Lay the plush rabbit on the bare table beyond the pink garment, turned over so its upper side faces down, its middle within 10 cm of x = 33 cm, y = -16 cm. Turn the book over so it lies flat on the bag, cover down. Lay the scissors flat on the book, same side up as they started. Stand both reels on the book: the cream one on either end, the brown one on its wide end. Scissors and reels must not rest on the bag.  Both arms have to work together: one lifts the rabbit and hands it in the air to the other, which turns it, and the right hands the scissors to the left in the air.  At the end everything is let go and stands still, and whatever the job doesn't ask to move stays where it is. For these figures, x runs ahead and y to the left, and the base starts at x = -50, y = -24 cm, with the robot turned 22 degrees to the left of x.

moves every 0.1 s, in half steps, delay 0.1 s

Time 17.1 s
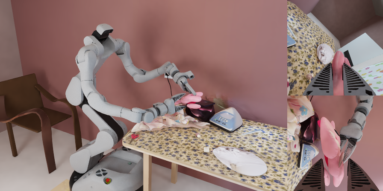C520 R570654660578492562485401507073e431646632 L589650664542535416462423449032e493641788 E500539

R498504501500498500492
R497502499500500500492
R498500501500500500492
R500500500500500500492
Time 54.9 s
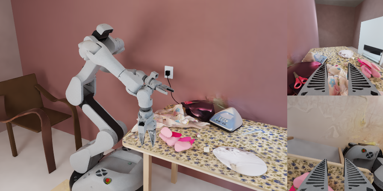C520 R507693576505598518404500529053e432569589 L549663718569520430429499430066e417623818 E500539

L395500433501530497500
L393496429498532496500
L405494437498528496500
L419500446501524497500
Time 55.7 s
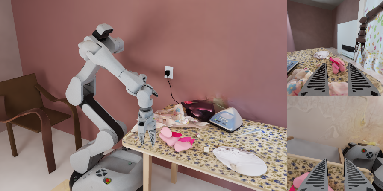C520 R507693576505598518404500529053e432569589 L516663698544518412410500456066e416617822 E500539

L498494496
L498494496
L498494496
L498494496
L498496496
hold
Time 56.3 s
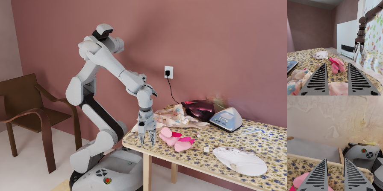C520 R507693576505598518404500529053e433569589 L516663697543518412410501456066e416617823 E500539

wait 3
B504503505
B505507511
B507512516
B508516518
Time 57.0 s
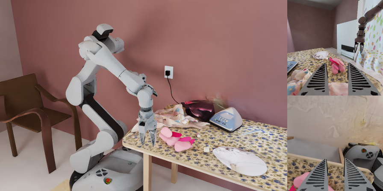C520 R508693577505598518404500528053e434569589 L517663698544518412410501456066e416617823 E500539

B508518519
B508520519
B508520519
B509520519
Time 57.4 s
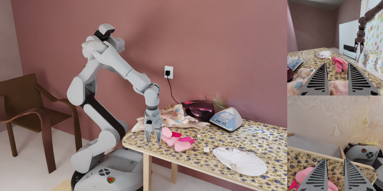C520 R517693584504598518403500524053e443569592 L521663705547518414412501452066e415617825 E500539

B509520519
B509520519
B509520520
B508520520
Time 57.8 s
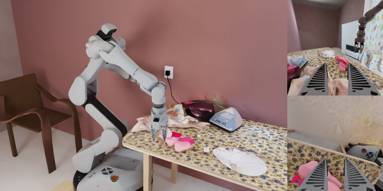C520 R525693589504598518402500521053e450569596 L524663711550518415414501449066e414617827 E500539

B508520520
B508520519
B509520519
B509520519
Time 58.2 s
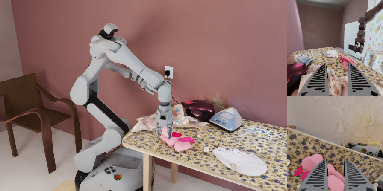C520 R533693597503598518401500517053e458569600 L527663718554518417416501446066e413617830 E500539

B509520519
B509520519
B509520519
B509520519
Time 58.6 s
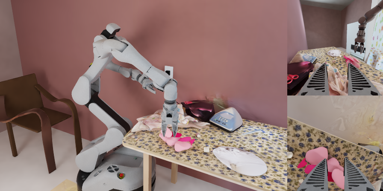C520 R542693605502598518401500513053e466569605 L531663726557518420418501442066e412617833 E500539

B508520519
B508520519
B508520519
B509520519
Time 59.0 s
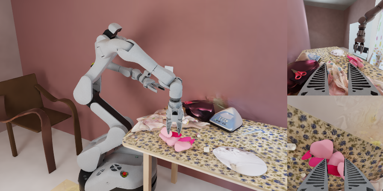C520 R549693613501598519400500509053e474569610 L534663733560518422421501439066e411617836 E500539

B509519519
B512516519
B515512518
B518508517
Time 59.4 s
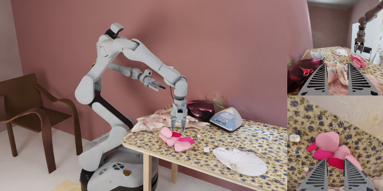C520 R556693620501598519400500506053e480569614 L536663739563518424423501436066e410617838 E500539

B519505516
B520504515
B520504515
B521504515
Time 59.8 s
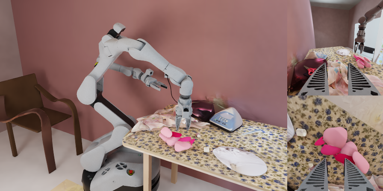C520 R564693624500598519400500503053e489569616 L540663743565518426425501434066e411617837 E500539

B521504516
B521504516
B521504516
B521504516
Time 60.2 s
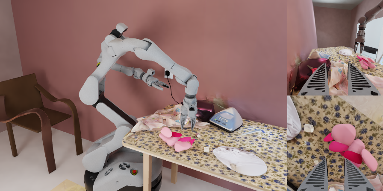C520 R572693627500598519400500499053e497569617 L545663745567518428427501432066e412617835 E500539

B521504515
B521503515
B521503515
B521503516
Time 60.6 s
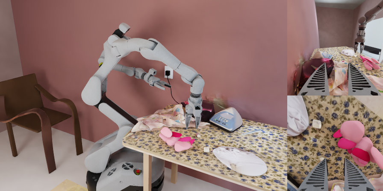C520 R581693631499598519400500496053e506569618 L549663748570518431429501429066e414617834 E500539

B521504516
B521504516
B520504516
B520504515
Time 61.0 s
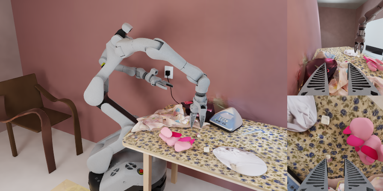C520 R588693634498598518400500493053e514569620 L553663751572518433432501427066e415617832 E500539

B516503511
B511502506
B507502503
hold
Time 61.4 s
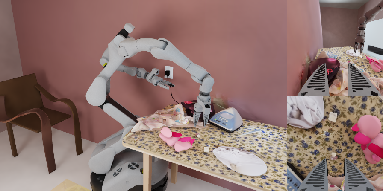C520 R594693637498598518400500491053e520569621 L557663753573518434433501426066e417617831 E500539

hold
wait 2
R501514510496496498500
R501530518490492499500
R500552526486486499500
